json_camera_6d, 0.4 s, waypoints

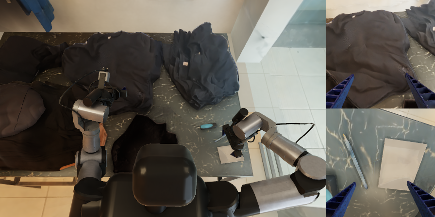R 341 189 1072, 3 41 91, 29 87 -40, 102. L -244 -112 1017, 12 -48 87, 99 13 -6, 103. Camera 1099, 1 -42 -91
{"right": {"position": [0.341, 0.189, 1.072], "rotation": [0.958, -0.274, 0.090, 0.286, 0.871, -0.399], "gripper": 0.102}, "left": {"position": [-0.244, -0.112, 1.017], "rotation": [0.086, -0.868, -0.489, 0.989, 0.133, -0.061], "gripper": 0.103}}

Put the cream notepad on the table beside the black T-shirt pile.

{"right": {"position": [0.365, 0.222, 1.050], "rotation": [0.992, -0.113, 0.062, 0.128, 0.898, -0.422], "gripper": 0.103}, "left": {"position": [-0.244, -0.112, 1.017], "rotation": [0.086, -0.868, -0.489, 0.989, 0.133, -0.061], "gripper": 0.103}}
